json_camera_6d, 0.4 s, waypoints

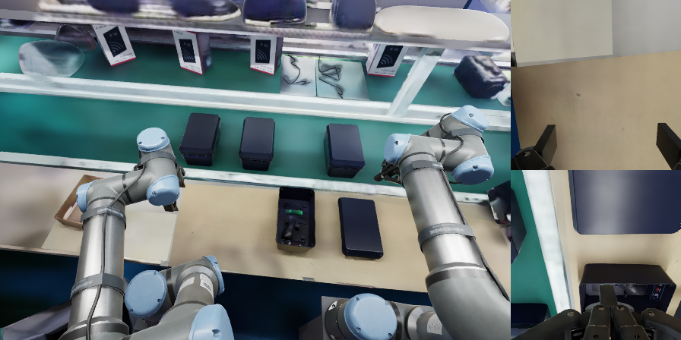R 411 27 896, -39 50 78, -10 81 -57, 0. L -265 99 932, -2 57 82, 10 -82 57, 88. Camera 1022, 2 -57 -82
{"right": {"position": [0.411, 0.027, 0.896], "rotation": [0.917, 0.296, 0.267, -0.096, 0.814, -0.573], "gripper": 0.000}, "left": {"position": [-0.265, 0.099, 0.932], "rotation": [-0.994, -0.097, 0.044, 0.105, -0.816, 0.569], "gripper": 0.088}}

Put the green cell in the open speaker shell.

{"right": {"position": [0.411, 0.027, 0.896], "rotation": [0.917, 0.296, 0.266, -0.096, 0.814, -0.573], "gripper": 0.000}, "left": {"position": [-0.273, 0.106, 0.929], "rotation": [-0.994, -0.097, 0.044, 0.105, -0.816, 0.569], "gripper": 0.088}}
